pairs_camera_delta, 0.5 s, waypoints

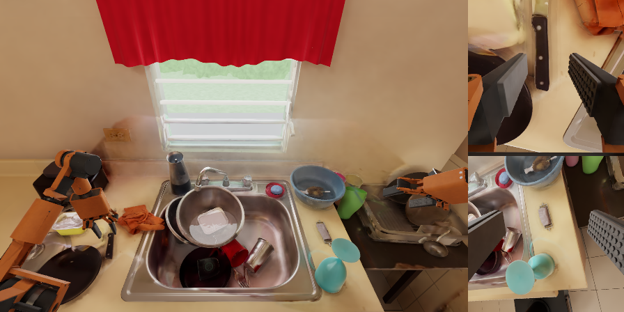R 449 117 613, -20 34 92, 92 39 6, 73. L -450 270 789, 0 81 59, 95 -19 26, 41. Base. Camera 761, 0 -81 -59

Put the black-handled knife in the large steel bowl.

R: position x=+0 y=+0 z=+0 | L: position x=-10 y=+42 z=+33 rotation rx=-0.5 ry=-0.5 rz=-0.1 grip=+1 | base forward=+0 left=+0 turn_left=+0.0
